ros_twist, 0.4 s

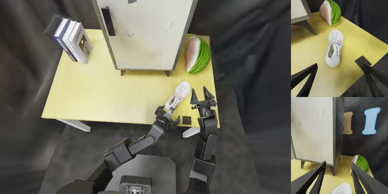R 619 -268 308, 95 26 17, 26 -97 0, 56. L 545 -156 134, 73 -47 -50, -54 -84 -1, 99. Base. Camera 289 -22 984, 37 3 -93, 7 -100 0

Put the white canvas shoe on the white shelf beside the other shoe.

right_twist: {linear: {x: 0.000, y: 0.000, z: 0.000}, angular: {x: 0.00, y: 0.00, z: 0.00}}
right_gripper: {position: 0.055}
left_twist: {linear: {x: 0.000, y: 0.000, z: 0.000}, angular: {x: 0.00, y: 0.00, z: 0.00}}
left_gripper: {position: 0.100}
cmd_vel: {linear: {x: 0.049, y: 0.007}, angular: {z: -0.004}}
